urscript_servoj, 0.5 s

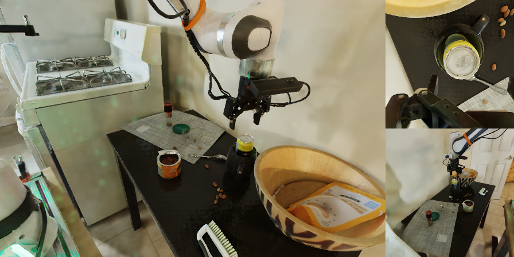R joints -38 22 23 -108 -11 129 -75, 605 -179 200, 1 -2 -100, -91 42 -2, 88. Camera 108 -429 515, 61 59 -53, 71 -70 4
servoj([-0.6549, 0.3759, 0.4050, -1.8838, -0.1957, 2.2452, -1.3072])
rq_move(1)

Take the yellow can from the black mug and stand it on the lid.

servoj([-0.6667, 0.4038, 0.4039, -1.8344, -0.1806, 2.2060, -1.3532])
rq_move(0)
